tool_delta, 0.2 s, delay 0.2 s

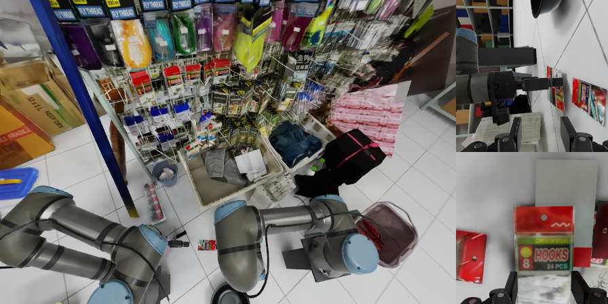R 94 1231 97, -1 100 -2, 99 1 16, 59. L -136 1135 98, 98 17 -1, -17 98 0, 44. Camera 1250, 7 84 54, 100 -8 0

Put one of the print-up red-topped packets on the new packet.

R499500455500500500490 L500500500500500500499
